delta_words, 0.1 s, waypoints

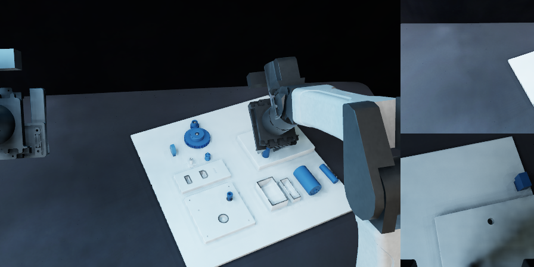R 154 664 592, -11 83 54, 98 0 19, 33. L -285 489 431, -5 69 72, 100 0 7, 74. Camera 709, 1 72 69, 100 -1 0

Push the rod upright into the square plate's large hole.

R up 2 away 2 tipaway 1 close 1 L down 1 tipaway 0
